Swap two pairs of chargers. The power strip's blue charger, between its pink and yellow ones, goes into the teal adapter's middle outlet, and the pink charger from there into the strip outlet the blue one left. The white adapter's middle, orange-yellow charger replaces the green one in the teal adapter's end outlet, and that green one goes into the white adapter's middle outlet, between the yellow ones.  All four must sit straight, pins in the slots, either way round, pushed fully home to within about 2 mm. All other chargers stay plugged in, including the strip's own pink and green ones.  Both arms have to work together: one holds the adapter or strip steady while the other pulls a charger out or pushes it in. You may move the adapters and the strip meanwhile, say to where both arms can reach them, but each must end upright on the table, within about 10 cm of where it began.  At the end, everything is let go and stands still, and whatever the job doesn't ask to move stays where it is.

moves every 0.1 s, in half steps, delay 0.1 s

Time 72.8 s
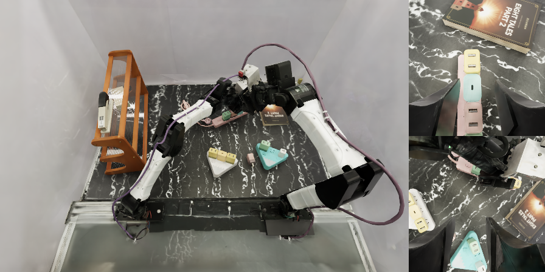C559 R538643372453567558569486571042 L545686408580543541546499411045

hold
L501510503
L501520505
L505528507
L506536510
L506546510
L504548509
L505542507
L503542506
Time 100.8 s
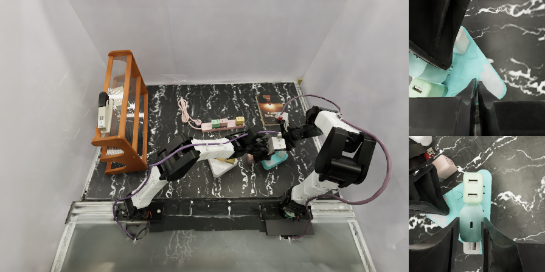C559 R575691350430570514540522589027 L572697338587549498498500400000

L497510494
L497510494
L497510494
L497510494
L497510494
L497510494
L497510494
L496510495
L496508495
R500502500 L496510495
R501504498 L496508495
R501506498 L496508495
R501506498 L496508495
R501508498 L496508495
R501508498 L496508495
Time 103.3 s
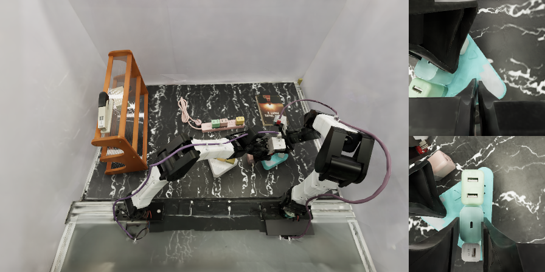C559 R575695349430570514540522589027 L572697337587549498497500400000

R504504498 L498508496
R504504498 L498506496
R502502497 L497506498
R502502497 L497506498
R502502497 L498504499
R502502497 L498504499
L498504499
L499504497
L499504497
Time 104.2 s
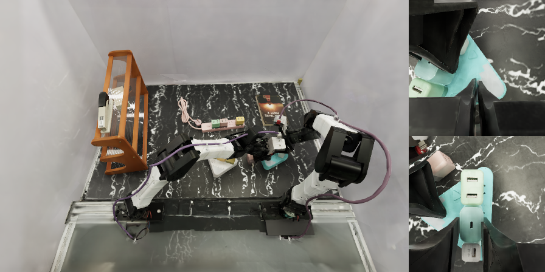C559 R575695349430570514541522589027 L572697337587549498497500400000

L498504499
L498504499
L498504499
L498504499
L498504499
R503510495498500496490 L498510492498502503500
R504518489494500494490 L496516484497504505500
R507524481490498494490 L496522484497504505500
R508530475486498492490 L493526484496504507500
R511536469483498490490 L491530483495504509500
R513542461478496487490 L489534482494502510500
R516540461476496486490 L486538485496502511500
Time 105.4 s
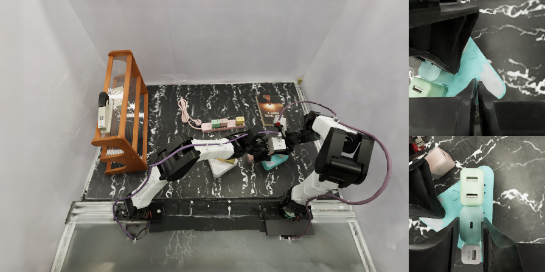C559 R575697348431571515541522588027 L572697336587548496496500400000

R518546453472496484490 L483544490495500513500
R521552448469494482490 L481548489494500515500
R524558440465494480490 L479552488493500517500
R526564432462492478490 L478556487494500518500
R528568424457492475490 L475560488493500519500
R531572419456490472490 L473564487492500521500
R534576413453490470490 L471568486492498521500
R534576413453490470490 L471568486492498521500
R534574413453490470490 L471568486492498521500
R527558434465492477490 L477556489493500519500
R521542456475494483490 L481544489494500515500
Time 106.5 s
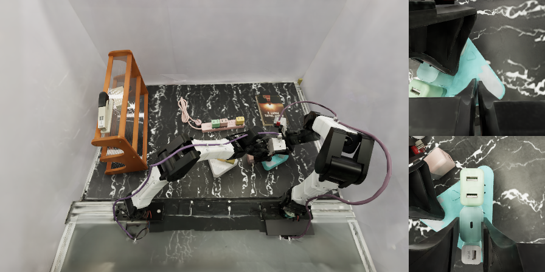C559 R575697348431571515541522588027 L572697336588548496496500400000

R513526473484496488490 L484534491496500511500
R508512491491498495490 L489524491497500510500
R504504498496500500490 L497504494498502503500
R499494509502500504490 L505486496501502498500
R499496509 L505486496
R498496508 L503488495
R499498506 L502488497
R499496506 L503488495
R500498507 L503488495
R500498507 L503488495
R500498507 L503488495
R499498506 L502488497
R499498506 L503488495
R499498506 L503488495
R500498507 L503488495
R500498507 L502488497
R500498507 L502488497
R499498506 L502472497500502500540
R499498506 L499456497500500500540
R499498506 L490434494500500500539
R500498507 L479416488499500502508
R502498508 L459388515501496503505
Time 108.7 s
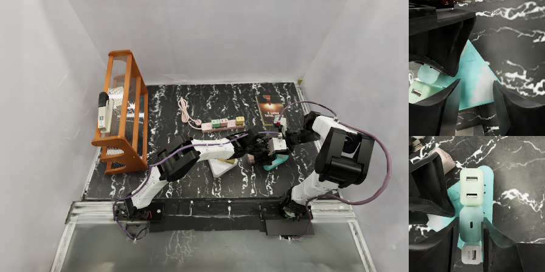C559 R575697348431570514541522588027 L571696335587550495495499400044

R505498512 L443362550503494499500
R510498515 L430358605508488493500
R515496518 L428344652516484484500
R522498522 L424344694523480476500
R529498526 L429334711531480470500
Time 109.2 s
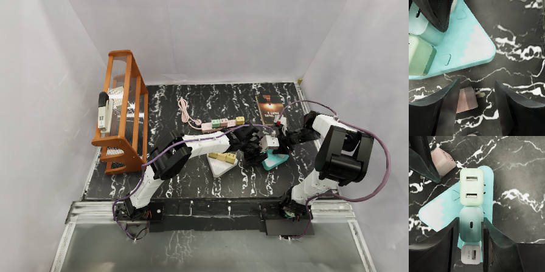C559 R575697348429570512541526588027 L554698340576565489500484401045

R534498529506500497490 L431334703537484464500
R537498531507498495490 L430344688539488465500
R537498531510498494490 L429358674539490465500
R536498533510498494490 L429364669541490466500
R531498530510498494490 L436374657542490467500
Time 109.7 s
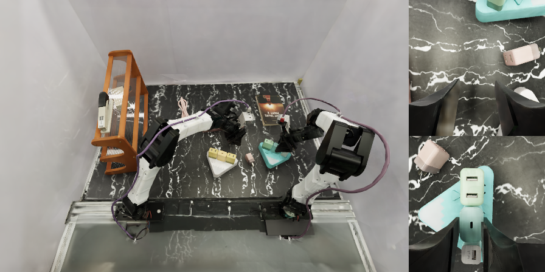C559 R579696351429569512541528587027 L535696365576564496510482402045

R526498527510496494490 L443384645543492470500
R521498524510496494490 L457394630543494470500
R517498522512496495490 L465404616542496471500
R517498522512498495490 L475410606541496473500
R517498522512498495490 L481416600542496476500
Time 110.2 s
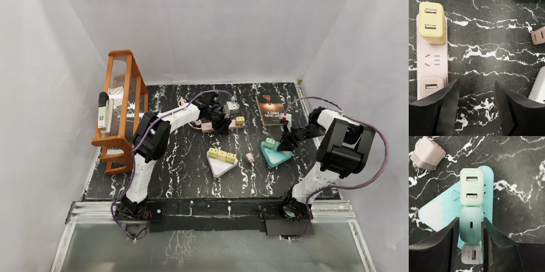C559 R580696351429569511541528587027 L524695376579561498512482402045

R516498521510498494490 L486420596542492480500
R514498520509498496490 L489420595543492481500
R509498517508500498490 L490422593542490483500
R503498511 L490422593542490483500
R499498506 L490422593542488483500
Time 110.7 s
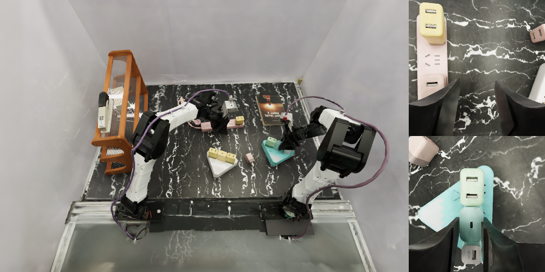C559 R583697353430571513541524588027 L524695376581559497510482402045

R498498503 L490422593542488483500
R498498503 L493422588540490484500
R498498503 L500428572536492486500
R498498503 L512432551530496488500
R497498501 L523436532525500489500
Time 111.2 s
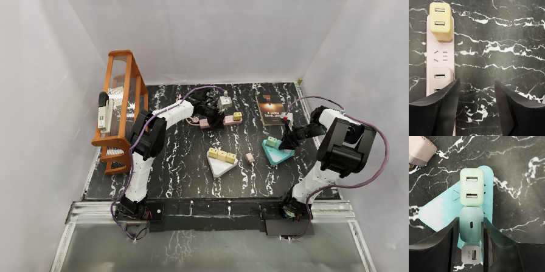C559 R583697354431571514541523588027 L519692385582557507515490402045

R496498500 L524444519520502489500
R497498498 L522450510515502490500
R497498498 L518464501509502492500
R497498498 L511482493
R497498498 L506502490
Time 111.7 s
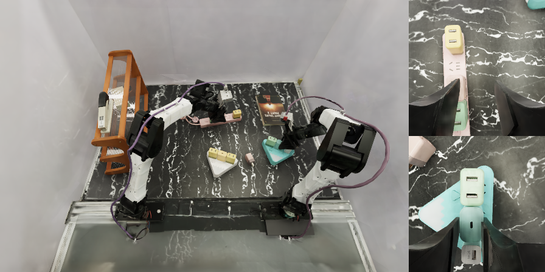C559 R583697354431571514541522588027 L521684390585552514516501401045

R497498498 L503514488492502502500
R497498498 L501516487492502502500
R497498498 L501514487492502502500
R497498498 L500514488492502502500
R497498498 L499514490492502502500
R497498498 L498514492494502503500
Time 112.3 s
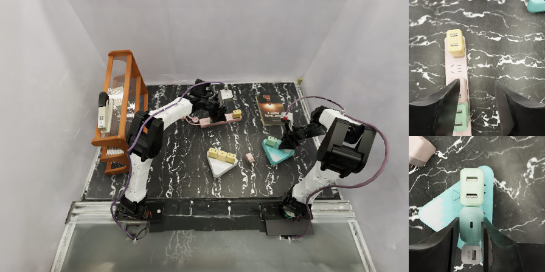C559 R583697354431571514541522588027 L522684389584552513515501401045

R497498498 L499510495
R497498498 L500510496
R497498498 L501510498
R497498498 L501510498
R497498498 L501510498
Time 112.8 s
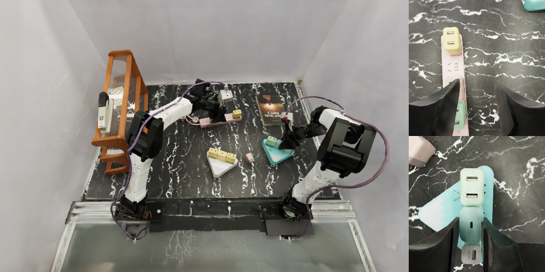C559 R583697354430570515541522588027 L521684389584553512515499401045

L502510501
L502508501
R498498496497500501525 L501508503
R499498497497500501525 L500506504500498500500
R499498497497500501524 L498502508
L498500511
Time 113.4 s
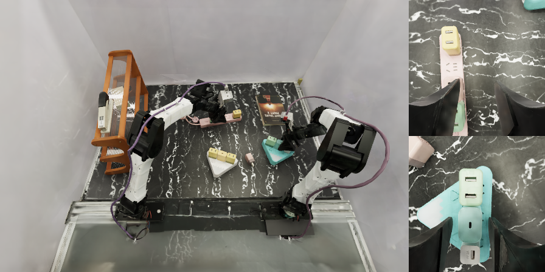C559 R583697355430570515541521589051 L522685389584553511514498401045

R502484501 L497498512
R504468505498500499500 L495498516501496498500
R508442507 L495500516
R512418511 L495500516500494500500
R507404465495500497500 L497498517
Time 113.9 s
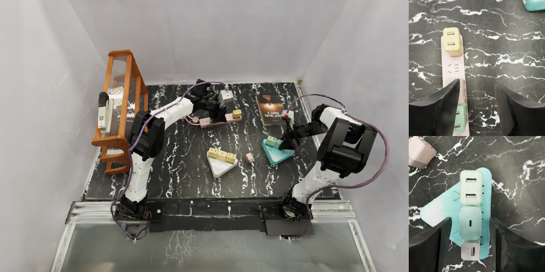C559 R584692356430570515541521589051 L522685390584553512514499401045

R500400412490502497500 L495498516501494498500
R484416364474504497500 L493498517500494500500
R472434341464502495500 L492500518500492500500
R462470346443502490500 L491500520500492500500
R461492360428504484500 L490500522500492500500
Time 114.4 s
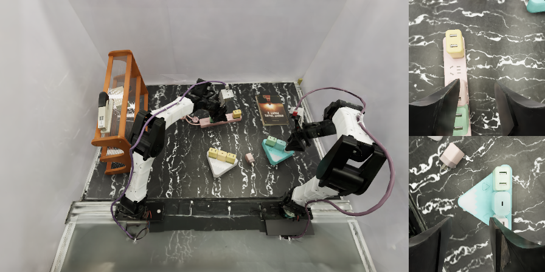C559 R581675340432572515545525585051 L523685390584552512515499401045

R467508390417510475500 L489500523500492500500
R470516408412514468500 L489498523500492500500
R478520430415522455500 L486498524500492500500
R483524442417526447500 L484500523500490500500
R486526453422532439500 L482500522500490500500
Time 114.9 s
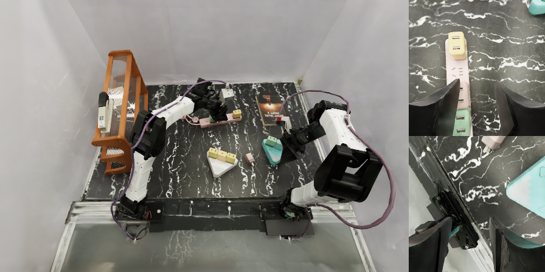C559 R572676326444581486555550567051 L524685392585552513515499401045

R488528461428534433500 L482502522500490500500
R490526473440538424500 L481502524500490500500
R489526482450538418500 L482502527502490501500
R485528503462540413500 L482502527502490501500
R481530521473540411500 L484500528502490501500
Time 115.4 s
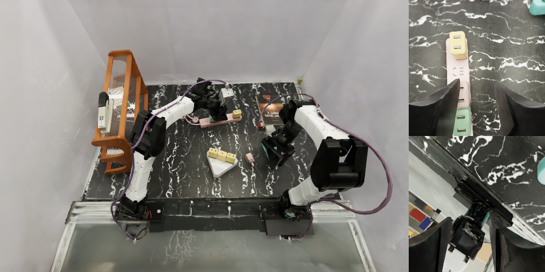C559 R565680320471587461581544538051 L523685392585552513516498401045

R473536554486536416500 L483498529502490501500
R465542579496534424500 L483498529502490501500
R463552596502526437500 L481500528502490501500
R461558602507522448500 L480502526499490502500
R468558595506514462500 L480502526499490502500
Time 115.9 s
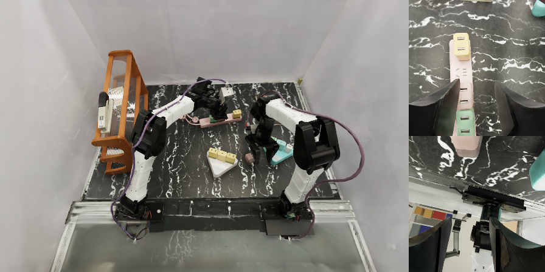C559 R555688331497590456597514521051 L523685393585551514516499401045

R475556587506510469500 L480502526499490502500
R483546569507504476500 L480502523499490502500
R489540554505502480500 L478504522499490502500
R500526532503498483500 L479504520499490502500
R508516523504496486500 L482504519499490502500
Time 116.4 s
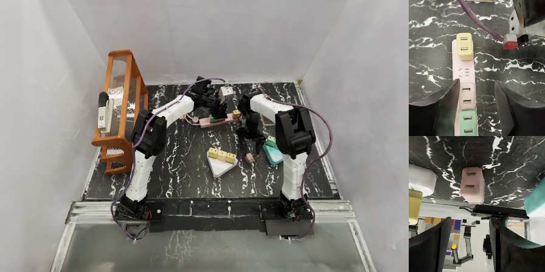C559 R548696343501590457599506515051 L523684394585551514517499401045

R513510514504496486500 L482504519499490502500
R515508511504496486500 L482504519501490503500
R515508511504496486500 L483504518501492503500
R515508511503494488500 L487504514501494503500
R513506510502494489500 L493502508
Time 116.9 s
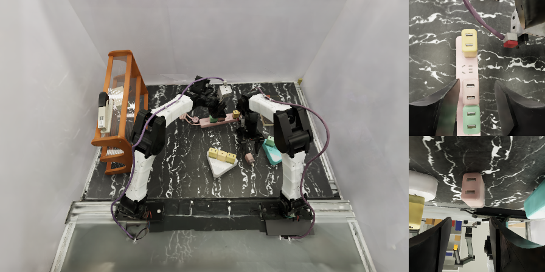C559 R549697344503591458599504515051 L521685397584552517520499402045

R509506508501496491500
R506502501500498496500
R504498498
R502498497 L504498498
R500498496 L504498498
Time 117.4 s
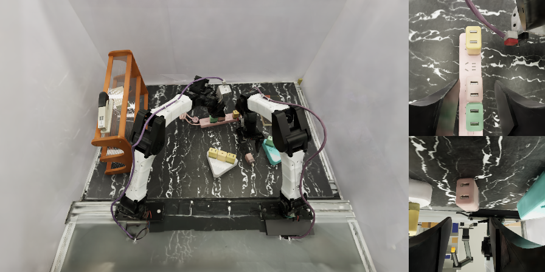C559 R550698345507591459599500517051 L520685397584552518521499402045

R500496496 L504498498
R500498496
R500498496
R500498496
R500498496
R500498496
R502498497
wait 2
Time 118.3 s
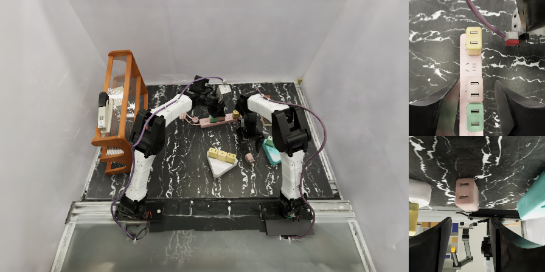C559 R550698345507591459599500517051 L520685397584552518521499402045

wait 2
R495500497500492500493 L499508502
R489502496500482500493 L498518503
R485506494500476500495 L495524504
R480508491501470503500 L497530505
R487522495501476503500 L498538503
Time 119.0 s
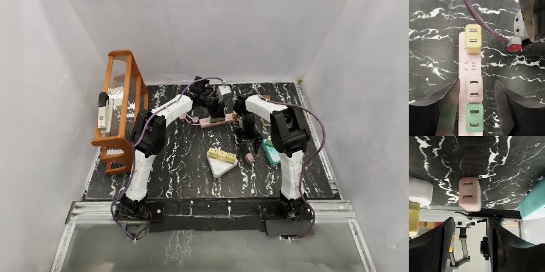C559 R548698343510591459597500523045 L520687397583553517521498402045

R496536500499482502500 L498548503
R501546505502490501500 L496554502
R501552510502492501500 L496560500
R499554509502494501500 L496552500
R499552509500494500500 L496544500
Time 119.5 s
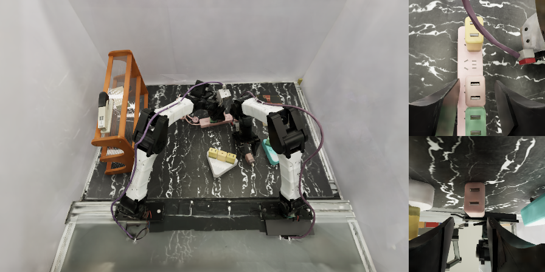C559 R547702342511591459596501528045 L520694398583553517521498402045

R499546509 L496532500
R499540509 L496526500
R500532507 L496522500
R501528505 L494522499
R500524504 L495520497
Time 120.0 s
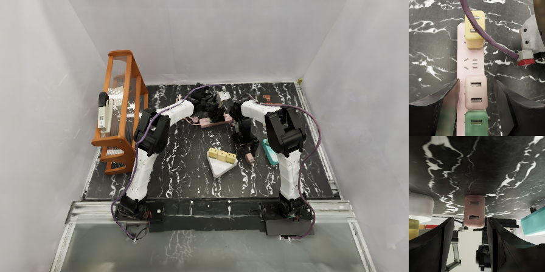C559 R547705343511591460596501528045 L521696398583552518521499402045

R501524503 L493520496
R501524503 L493520496
R501524503498494499500 L493520496
R501520503 L493516496
R501512503 L496508500
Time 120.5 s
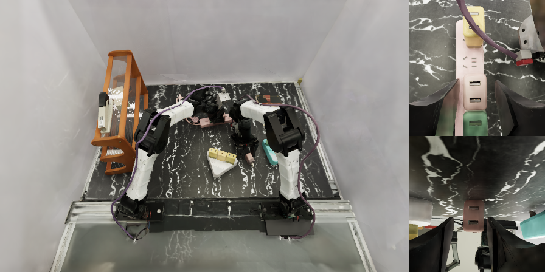C559 R547707343511591459596501529045 L520698397583553517521498402045

R499504502
L498498503
hold
hold
hold
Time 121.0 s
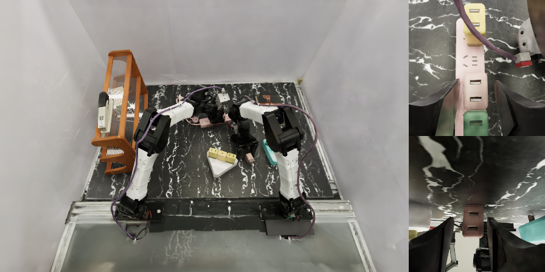C559 R547708343512591460595501531045 L520698398584552518522499402045

hold
hold
hold
R502498501500500500460 L498500499500500500460
R502500504499500497460 L498498499500500500460
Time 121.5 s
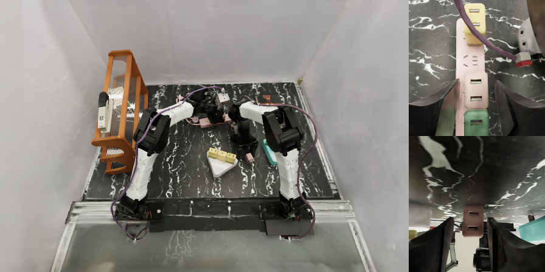C559 R547708343512591460595501531034 L520698398584552518521499402034

R501500503499500497466 L498498499500500500467
R501500503499500497474 L498500499500500500475
R501500503500500500474 L498498499500500500475
R501500503500500500474 L498498499500500500475
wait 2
R501494503 L497496501500502500490
R501490503 L499494502500504500490
R501476503 L499492502500512500490
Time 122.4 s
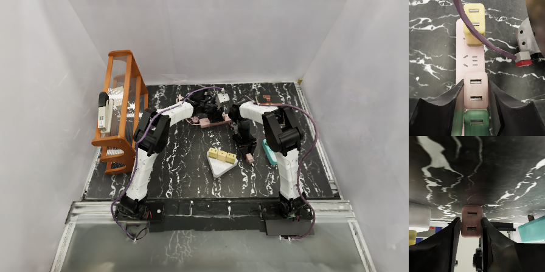C559 R547708343512591460595501531026 L520698398584551517520500402026

R501464503 L499492502498518499490
R499450502 L500492504497522501490
R500438500 L501492505500524500490
R500434500 L501496503500522500490
R501432498 L503500499500518500490
